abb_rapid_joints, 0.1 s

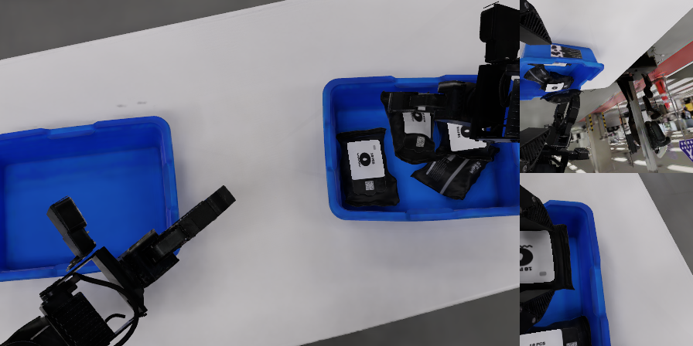R joints -29 -27 3 -77 -95 69 -48, 537 -246 125, 39 27 -88, -22 -90 -37, 66. L joints -1 22 3 -100 92 62 -1, 442 69 202, 51 -82 -26, -9 -35 93, 91. Camera 219 66 1060, 27 -6 -96, -22 -98 0
T_ROB_R: MoveAbsJ [-29.1,-27.3,3.1,-77.2,-95.2,69.4,-48.2], vmax, fine, tool0;
T_ROB_R: g_MoveTo 65.7;
T_ROB_L: MoveAbsJ [-1.5,21.5,2.5,-100.5,91.6,61.6,-0.7], vmax, fine, tool0;
T_ROB_L: g_MoveTo 91.4;

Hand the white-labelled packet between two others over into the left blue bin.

T_ROB_R: MoveAbsJ [-28.4,-27.0,1.0,-76.6,-98.1,70.3,-42.5], vmax, fine, tool0;
T_ROB_R: g_MoveTo 58.8;
T_ROB_L: MoveAbsJ [-5.4,20.6,-0.4,-92.3,90.5,62.7,-9.1], vmax, fine, tool0;
T_ROB_L: g_MoveTo 91.5;
